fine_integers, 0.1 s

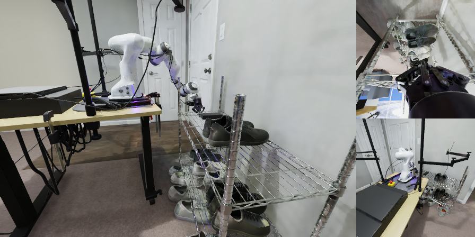R 578 24 -181, -14 -59 -79, 97 -22 0, 5. Camera -47 -1039 217, 34 88 -33, 93 -36 -1
57771,2445,-18111,20706,16478,-7054,531

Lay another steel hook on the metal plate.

57822,2601,-17513,20678,16496,-7061,49
